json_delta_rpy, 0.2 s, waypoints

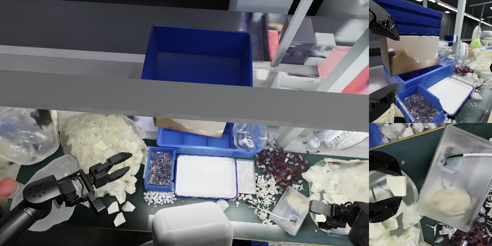R 254 -598 31, 9 -2 -100, 97 -21 9, 46. L 375 225 279, 58 -74 -32, -25 22 -94, 92. Camera 72 14 1265, 44 2 -90, 7 -100 1

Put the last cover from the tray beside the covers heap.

{"right": {"position": {"x": -1.9, "y": -0.4, "z": -6.6}, "rotation": {"roll": 0.1, "pitch": 0.2, "yaw": 0.0}, "grip": 0.40}, "left": {"rotation": {"roll": 0.0, "pitch": 0.1, "yaw": 0.0}}}
